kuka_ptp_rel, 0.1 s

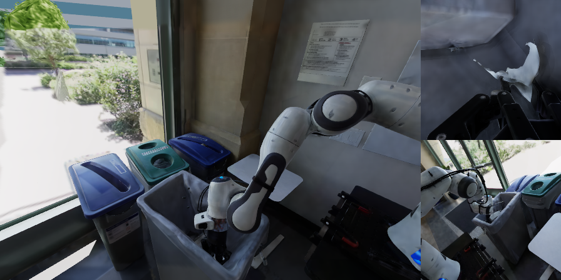R joints 9 78 26 -91 -17 156 -64, 430 400 -16, -27 25 -93, -96 -16 23, 28. Camera 198 686 698, 65 -61 -44, -66 -75 6

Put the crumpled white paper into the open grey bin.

PTP_REL {A1 0.43, A2 1.63, A3 -0.10, A4 1.80, A5 -0.12, A6 -0.06, A7 -0.40}
GRIP(0.0)
